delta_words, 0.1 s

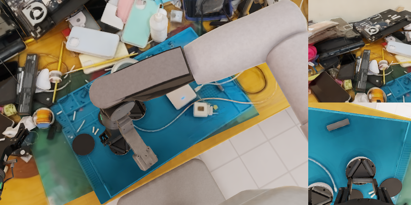R -111 766 157, -12 99 -9, -79 -15 -59, 42. L -382 684 155, -18 58 79, 98 3 21, 70. Camera 810, 0 95 32, 100 0 0

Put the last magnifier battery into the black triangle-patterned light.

R right 2 down 2 away 1 tipaway 0 close 3
